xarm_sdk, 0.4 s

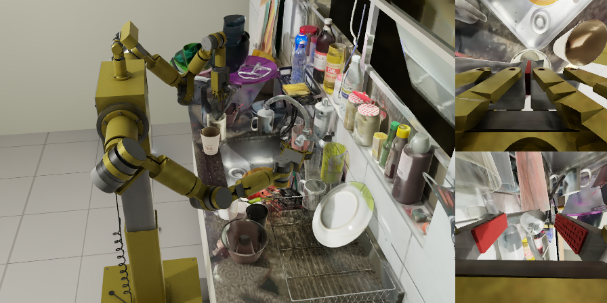R 703 55 315, 46 88 -15, -86 48 18, 73. L 409 425 316, -1 -3 -100, -70 -72 3, 0. Camera 160 -1614 1462, 11 82 -56, 99 -14 0
right.set_servo_cartesian([703.5, 55.2, 315.0, 129.6, 76.5, -168.7])
right.set_gripper_position(744)
left.set_servo_cartesian([409.3, 425.1, 316.5, 178.4, -0.8, -44.2])
left.set_gripper_position(0)

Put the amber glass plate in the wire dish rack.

right.set_servo_cartesian([699.4, 45.9, 313.3, 129.8, 76.5, -168.5])
right.set_gripper_position(580)
left.set_servo_cartesian([409.0, 424.9, 316.4, 178.3, -0.8, -44.3])
